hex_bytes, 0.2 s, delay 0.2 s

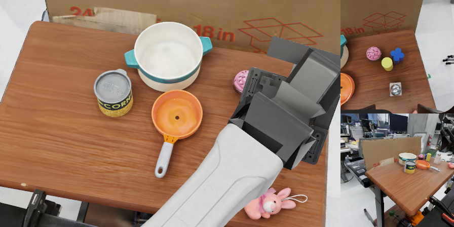R 156 672 310, 23 79 57, 93 -1 -36, 73. Camera 798, 0 89 46, 100 0 0

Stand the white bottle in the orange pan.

7FA80380D80280A804044
